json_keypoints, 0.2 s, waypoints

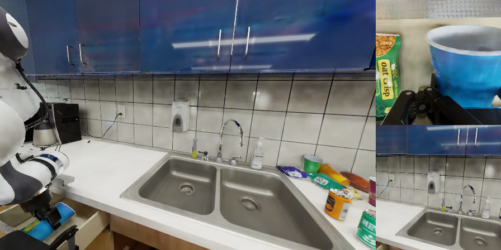R 274 300 78, 16 -9 -98, -2 -100 9, 71. Camera 16 -326 598, 95 25 -17, 27 -96 6
{"arm": {"points": [254.8, 310.9, 195.8, 275.3, 345.3, 73.8, 273.3, 254.3, 82.0]}}

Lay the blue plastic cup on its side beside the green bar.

{"arm": {"points": [256.1, 310.0, 182.5, 279.0, 352.8, 60.3, 277.1, 245.7, 69.7]}}
